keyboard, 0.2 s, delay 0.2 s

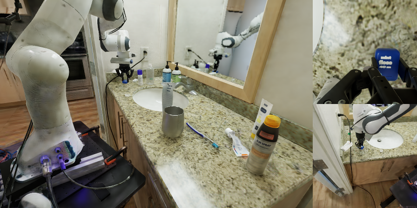R -228 347 1124, 0 100 0, -98 0 19, 37. Camera 392, 1 43 90, 100 -2 0

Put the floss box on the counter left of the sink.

> a1 f7 x37
